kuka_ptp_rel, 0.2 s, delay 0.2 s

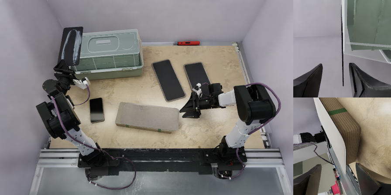R joints 4 100 32 -1 -69 26, 217 -125 63, 7 94 -34, -10 -33 -94, 60. L joints 33 97 38 62 45 88, 432 467 222, 98 -21 1, 1 1 -100, 47. Camera -177 51 966, 48 1 -88, -3 -100 -3

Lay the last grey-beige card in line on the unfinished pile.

R: PTP_REL {A1 1.69, A2 1.23, A3 1.97, A4 -1.36, A5 -0.02, A6 -0.99}
R: GRIP(60.5)
L: PTP_REL {A1 0.06, A2 -0.17, A3 -0.25, A4 0.08, A5 -0.04, A6 0.02}
L: GRIP(47.6)
